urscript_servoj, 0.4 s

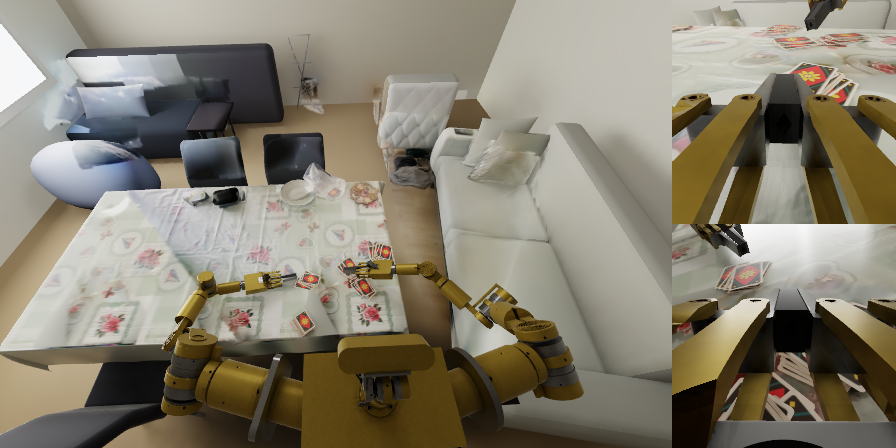R joints -65 67 62 -71 90 45 -60, 506 16 47, 24 88 -40, 92 -33 -18, 0. L joints 60 53 -63 -45 -131 67 107, 497 275 28, 25 -95 -21, -97 -25 -2, 0. Camera -111 80 1201, 62 -2 -79, -4 -100 -1
servoj([-1.1404, 1.1677, 1.0734, -1.2456, 1.5763, 0.7882, -1.0424]) # right
rq_move(255) # right
servoj([1.0486, 0.9256, -1.1053, -0.7936, -2.2785, 1.1630, 1.8749]) # left
rq_move(255) # left

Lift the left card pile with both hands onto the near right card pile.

servoj([-1.0867, 1.3744, 0.8701, -1.1340, 1.5487, 0.5529, -1.1674]) # right
